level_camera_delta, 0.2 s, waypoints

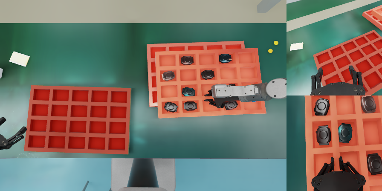R 268 673 66, -54 84 -1, -3 -1 100, 12. L -439 537 -39, 31 60 74, 92 0 -38, 72. Camera 735, 0 99 11, 100 0 0

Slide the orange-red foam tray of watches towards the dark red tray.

R499501494500499500488
